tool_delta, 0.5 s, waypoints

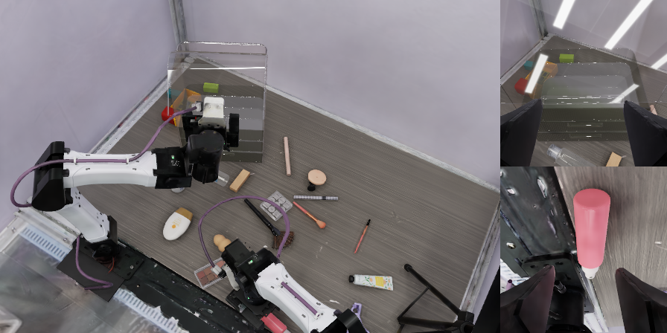R 42 1146 317, 0 100 0, 67 0 74, 56. L -87 903 725, 6 5 100, 100 2 -6, 74. Camera 1215, 0 84 54, 100 0 0

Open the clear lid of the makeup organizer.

R500500500500500500499 L592491503498501499482
